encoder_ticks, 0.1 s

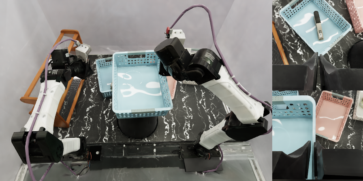R joints 57 83 113 -73 42 39, 248 -94 393, 86 9 -51, 6 -100 -8, 7. L joints 1 68 68 -35 27 17, 337 242 273, 74 -43 -51, -49 -87 1, 0. Camera -199 21 864, 57 0 -82, -2 -100 -1
2695,2993,3335,1212,2529,2488,7,2058,2826,2826,1647,2358,2240,0

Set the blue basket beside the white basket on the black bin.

2695,2977,3302,1227,2528,2487,0,2058,2826,2826,1647,2358,2240,0
